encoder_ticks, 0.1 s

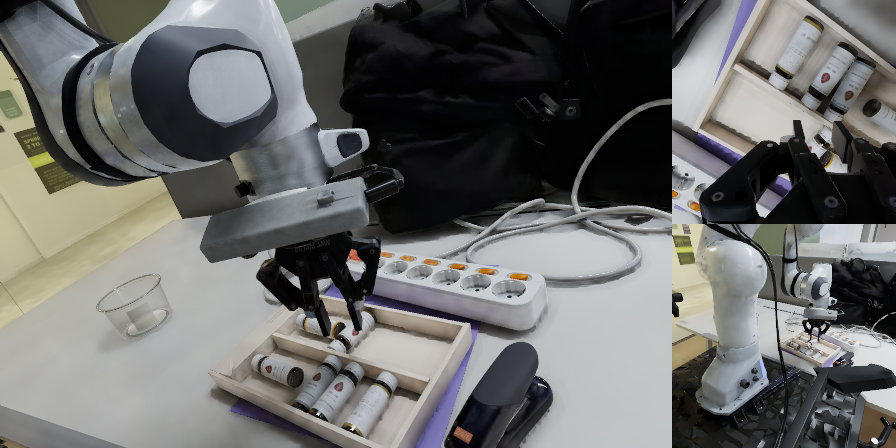R joints -23 22 8 -150 -9 171 -25, 411 -96 83, 0 0 -100, -33 95 0, 33. Camera 94 -331 351, 79 50 -37, 41 -86 -30
1783,2295,2144,346,1943,3991,1762,33

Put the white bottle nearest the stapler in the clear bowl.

1781,2278,2132,330,1977,3992,1819,32
